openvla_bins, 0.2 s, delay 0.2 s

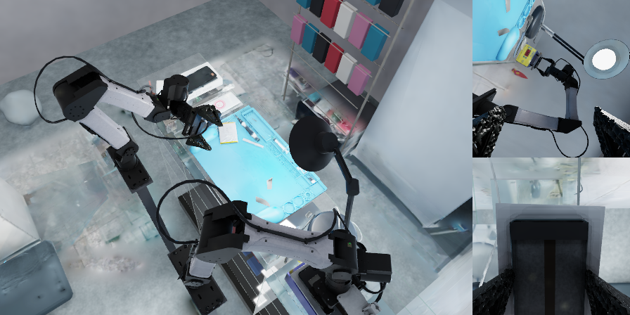R 248 355 863, 15 72 67, -85 44 -29, 74. L -71 -65 1064, 74 61 -28, 40 -73 -56, 93. Camera 1038, 0 -53 -85

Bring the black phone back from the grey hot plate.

125 114 113 130 129 127 158 128 128 128 128 128 128 254
